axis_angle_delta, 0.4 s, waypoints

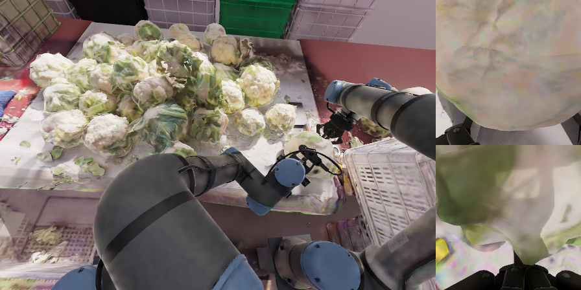R 432 -521 54, -33 46 -83, 81 59 0, 0. L 324 -377 56, 32 -49 -81, -84 -55 0, 74. Camera 70 2 757, 49 -9 -87, -9 -99 5

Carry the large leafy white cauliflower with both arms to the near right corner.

right position: 0.6 -1.0 0.0; rotation: -0.24 0.95 -0.18 0.2; gripper: 0.0
left position: -1.2 1.8 0.0; rotation: -0.81 -0.16 0.56 0.5; gripper: 7.4
